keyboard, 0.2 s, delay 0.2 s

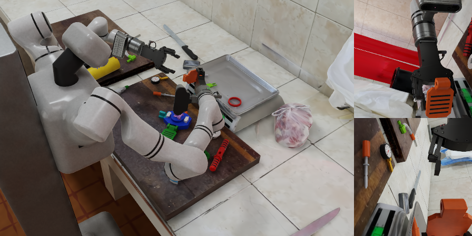R 78 827 1110, -8 27 96, 12 -95 27, 49. L -11 798 1157, 88 17 -44, -28 94 -19, 58. Camera 1010, 0 68 73, 100 0 0

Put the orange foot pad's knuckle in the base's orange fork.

R> a3 r2 w6 i1 j2 x13
